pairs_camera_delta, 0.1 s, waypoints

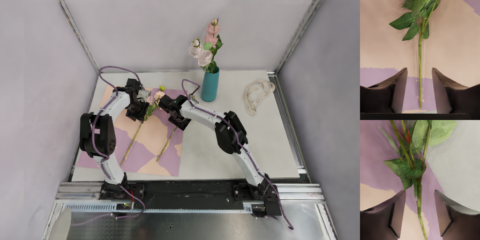R -3 24 1041, 16 15 98, 80 56 -22, 46. L -215 -3 1033, 11 30 95, 93 29 -20, 40. Camera 962, -2 -51 -86

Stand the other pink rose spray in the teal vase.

R: position x=+1 y=+1 z=+5 rotation rx=-0.3 ry=-0.1 rz=+0.3 grip=+1 | L: position x=+0 y=+0 z=+0 rotation rx=+0.6 ry=+0.0 rz=+0.2
